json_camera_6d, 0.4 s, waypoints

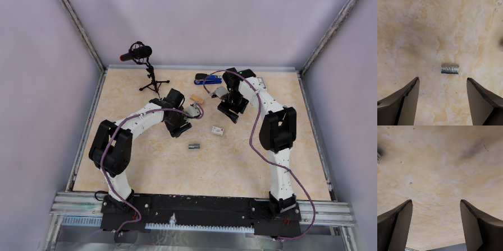R 232 -45 971, 2 46 89, 60 -72 36, 60. L -58 16 962, 34 28 90, 38 83 -40, 58. Camera 913, -1 -46 -89
{"right": {"position": [0.232, -0.045, 0.971], "rotation": [-0.802, -0.525, 0.287, 0.597, -0.719, 0.356], "gripper": 0.060}, "left": {"position": [-0.058, 0.016, 0.962], "rotation": [0.859, -0.480, -0.180, 0.381, 0.832, -0.402], "gripper": 0.058}}

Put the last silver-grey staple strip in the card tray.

{"right": {"position": [0.235, -0.045, 0.973], "rotation": [-0.810, -0.514, 0.282, 0.586, -0.722, 0.367], "gripper": 0.061}, "left": {"position": [-0.057, 0.040, 0.989], "rotation": [0.874, -0.463, -0.148, 0.364, 0.825, -0.431], "gripper": 0.058}}
